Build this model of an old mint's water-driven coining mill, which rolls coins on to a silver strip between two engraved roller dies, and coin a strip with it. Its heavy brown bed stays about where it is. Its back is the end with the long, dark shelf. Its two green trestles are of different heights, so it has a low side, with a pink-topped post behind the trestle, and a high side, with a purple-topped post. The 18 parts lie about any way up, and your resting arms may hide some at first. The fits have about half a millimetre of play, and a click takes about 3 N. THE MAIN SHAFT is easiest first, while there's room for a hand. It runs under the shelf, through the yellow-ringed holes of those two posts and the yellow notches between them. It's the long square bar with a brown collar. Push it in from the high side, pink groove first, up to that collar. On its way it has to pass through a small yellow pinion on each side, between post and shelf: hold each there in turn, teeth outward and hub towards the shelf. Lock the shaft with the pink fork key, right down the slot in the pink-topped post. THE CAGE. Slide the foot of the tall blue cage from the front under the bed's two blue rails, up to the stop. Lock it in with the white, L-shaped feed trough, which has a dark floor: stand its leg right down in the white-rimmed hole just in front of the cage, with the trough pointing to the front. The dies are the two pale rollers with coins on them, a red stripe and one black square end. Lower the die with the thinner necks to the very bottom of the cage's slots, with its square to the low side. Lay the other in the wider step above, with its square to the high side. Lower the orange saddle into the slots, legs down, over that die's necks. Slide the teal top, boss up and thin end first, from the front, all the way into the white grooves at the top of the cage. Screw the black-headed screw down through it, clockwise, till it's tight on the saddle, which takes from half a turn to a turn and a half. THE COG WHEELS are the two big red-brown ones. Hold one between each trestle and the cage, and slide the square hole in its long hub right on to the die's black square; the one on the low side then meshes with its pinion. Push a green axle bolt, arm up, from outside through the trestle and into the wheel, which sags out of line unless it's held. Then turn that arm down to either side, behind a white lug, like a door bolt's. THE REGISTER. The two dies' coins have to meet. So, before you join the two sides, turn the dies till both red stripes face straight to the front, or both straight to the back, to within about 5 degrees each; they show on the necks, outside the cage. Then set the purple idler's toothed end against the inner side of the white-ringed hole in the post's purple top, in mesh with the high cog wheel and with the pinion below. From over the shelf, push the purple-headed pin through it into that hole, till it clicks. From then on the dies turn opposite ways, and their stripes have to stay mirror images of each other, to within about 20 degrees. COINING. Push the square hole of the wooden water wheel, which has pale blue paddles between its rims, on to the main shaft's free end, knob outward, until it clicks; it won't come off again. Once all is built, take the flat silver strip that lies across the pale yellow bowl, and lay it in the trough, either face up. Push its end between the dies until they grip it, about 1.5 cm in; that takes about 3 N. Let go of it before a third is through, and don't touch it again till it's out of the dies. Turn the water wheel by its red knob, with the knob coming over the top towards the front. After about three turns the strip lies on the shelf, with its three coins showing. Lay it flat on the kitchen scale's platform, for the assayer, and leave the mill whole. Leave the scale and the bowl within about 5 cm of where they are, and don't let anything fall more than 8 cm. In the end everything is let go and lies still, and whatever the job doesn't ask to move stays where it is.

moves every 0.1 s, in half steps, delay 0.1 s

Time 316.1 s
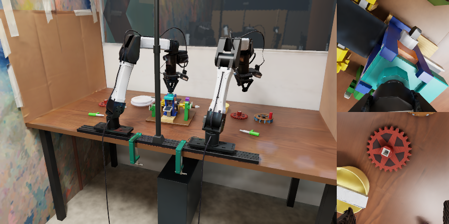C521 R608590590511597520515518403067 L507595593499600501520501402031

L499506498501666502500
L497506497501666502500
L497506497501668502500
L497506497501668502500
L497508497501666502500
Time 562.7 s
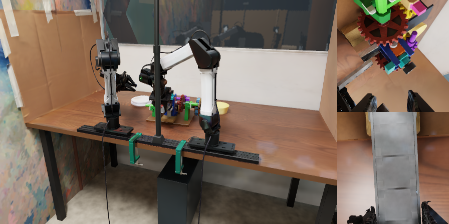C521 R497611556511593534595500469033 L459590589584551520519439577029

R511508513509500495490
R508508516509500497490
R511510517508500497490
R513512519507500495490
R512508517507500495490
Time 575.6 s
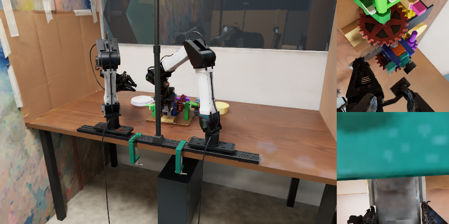C521 R502615574513592537595500468033 L459590589584551520519439577029

R508484527511502496490
R508484527511502496490
R508484527511502496490
R508484527511502496490
R508484527512504498490
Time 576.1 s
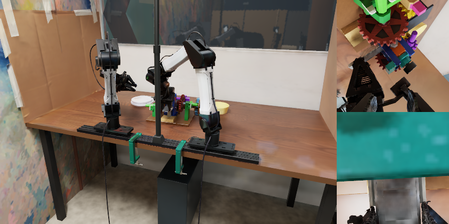C521 R502615574513592537595500468033 L459590589584551520519439577029

R508484527512504498490
R508484527511504496490
R508484527511504496490
R508484527512504498490
R504490518509502497490 L508518499511510517495
R503496509506500498490 L516536496519518536495
R500498506504500499490 L536566487527528556490
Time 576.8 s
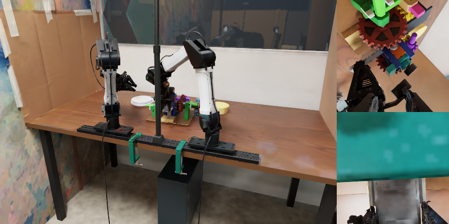C521 R502615574513592537595500468033 L459590590582554520524435572026

R499500503502500499490 L548592480525530570492
R499500503502500499514 L554610478524526578489
R499498504502500499514 L550622484525520587492
R498480501502500499512 L533622492528512588500
R503464486 L518618502532506588500
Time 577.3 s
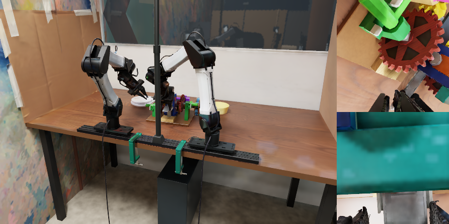C521 R501615575512591540595501468045 L476606587560578518570438536009

R503432480 L497610510526498571500
R502406476498502505500 L484602514520492556500
R526392489495518515500 L474586516515488535500
R546388498490534525500 L477574513510490522500
R578416510479558537500 L479550506505492515500
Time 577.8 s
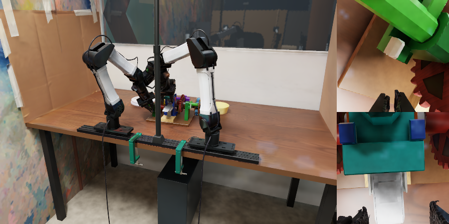C521 R506602574517592535594496466046 L481624588534590527588460523009

R598444513472574546500 L483530500502494512500
R602470512470584553500 L487514500503496508500
R595484510470588560500 L490510502503498508500
R589498510472590563496 L489512500503498508500
R584510514472590563500 L489512500503498508500
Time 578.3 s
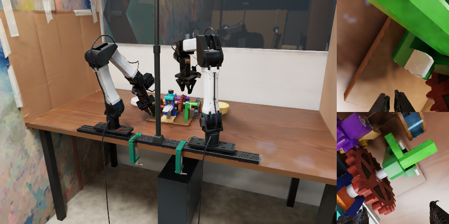C521 R532592582506599516563508423045 L480628588531591528589462525009

R580516516473588567500 L490510497500498506500
R577516519476588568500 L493506498
R576510522481588571500
R574508529483586572500
R551516528488572568500
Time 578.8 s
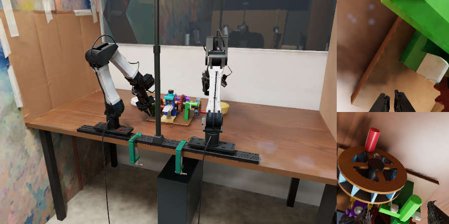C521 R559597588479597509504510401042 L478629588528591530590464525009

R528526530491558563500
R487534524494536549500
R459540523497518539500
R450524508496508529500
R452516490490506525500
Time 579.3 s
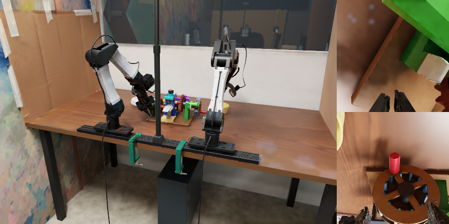C521 R570604595460590518473507404042 L478629588528591530590464525009

R457510486489504521500
R461506486490504519500
R461508486491502516500
R463506486491502516500
R467506486492502513500
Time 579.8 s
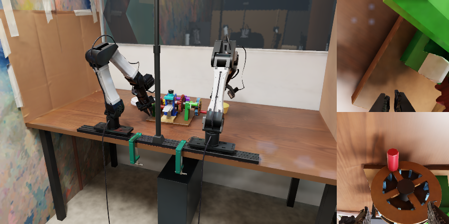C521 R567605595456588517472504404042 L478629588528591529590465525009

R480502492495502510500
R491500493496502506500
R496500495
hold
hold
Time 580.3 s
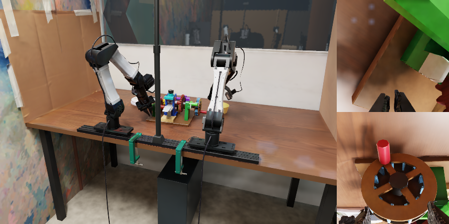C521 R564606594451586515471501404042 L478629588528591529590465525009

hold
R494528506 L498510501
R488556513497498499500 L496522499
R484576521 L496524499498500501500
R484582521 L497520499
R493554515 L501510504
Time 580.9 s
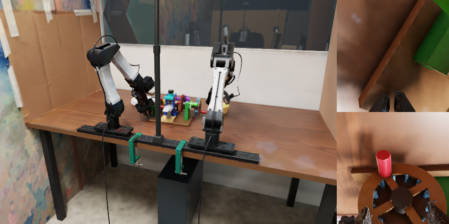C521 R562615596451586514472499404042 L477633587527592528590466526009

R494544513 L497510499500500500500
R493540517 L491514493497500503500
R493542515 L488516490495500504500
R488540509 L488518490496500506500
R490532508 L487518488496500506500
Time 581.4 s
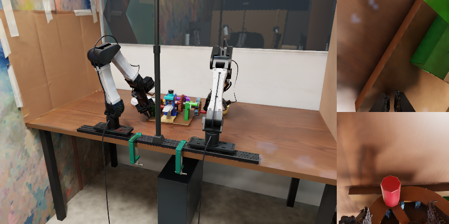C521 R559625599451586513472499404042 L478633587527592529590465526009

R492524507 L487520488494500506500
R494520506 L485520488494500506500
R496518506 L485520488494500506500
R496518508 L485520488494500506500
R495518510 L487520488494500506500
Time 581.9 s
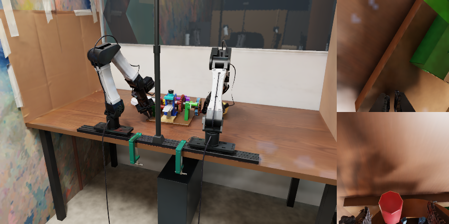C521 R557629599451586513472498404042 L478633587527592529590465526009

R496518512503502497500 L487520488494500506500
R499514509 L487518488496500506500
R502508506 L485518488496500506500
R504504505 L485520488494500506500
R504504505 L485520488494500506500
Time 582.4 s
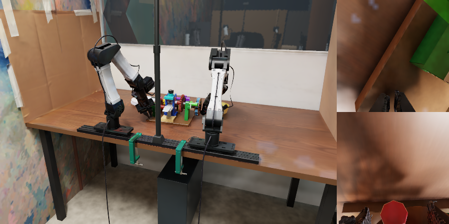C521 R556631600451586514471499404042 L478633587527592529590465526009

R504504505 L485520488494500506500
R506504504 L485520488494500506500
R505504502 L487520488494500506500
R505504502 L487520488494500506500
R504504501 L487520488496500506500
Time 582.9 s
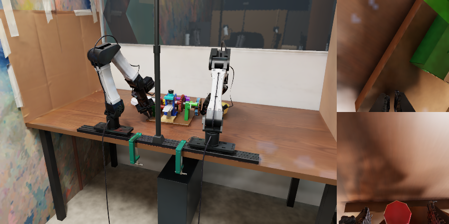C521 R556631601451586515471500404042 L478633587527592529590465526009

L485518488496500506500
L485520488494500506500
L485520488494500506500
L485520488494500506500
L487520488494500506500
R500498500500500500471 L487520488494500506500
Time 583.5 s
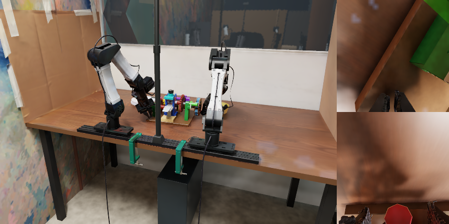C521 R556631601452586514471500404042 L478633587527592529590465526009

R501498502501500502471 L487518488496500506500
R501498502501500502486 L485518488496500506500
R500498500500500500495 L485520488494500506500
R501500502500500500495 L485520488494500506500
R501500502500500500495 L485520488494500506500
R501498502500500500482 L487520488494500506500
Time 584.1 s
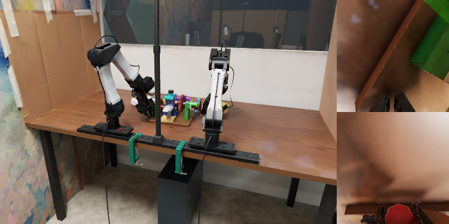C521 R556632601452586514471500404018 L478633587527592529590465526009

L487520488494500506500
L487520488496500506500
L485518488496500506500
L485520488494500506500
L485520488494500506500
L485520488494500506500
L485520488494500506500
L487520488494500506500
L487520488494500506500
L487518488496500506500
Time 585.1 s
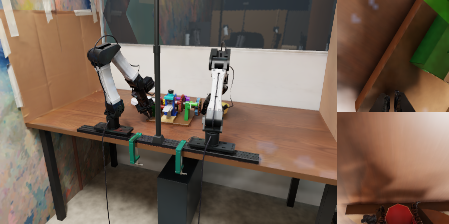C521 R556631601452586515471500404018 L478633587527592529590465526009

L485518488496500506500
L485520488494500506500
L485520488494500506500
L485520488494500506500
L487520488494500506500
L487520488494500506500
L487520488494500506500
R510476533513500500490 L485518488496500506500
R520452567527502499490 L485518488496500506500
R515416576531500504490 L485520488494500506500
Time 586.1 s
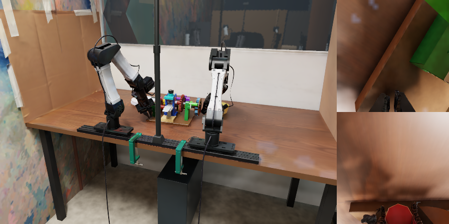C521 R557630603452586516471502404018 L478633587527592529590465526009

R504392569529498509490 L485520488494500506500
R488394536513498512490 L485520488494500506500
R474406503500498517490 L487520488494500506500
R465424474492500518490 L487520488494500506500
R461438452485500518490 L487520488496500506500
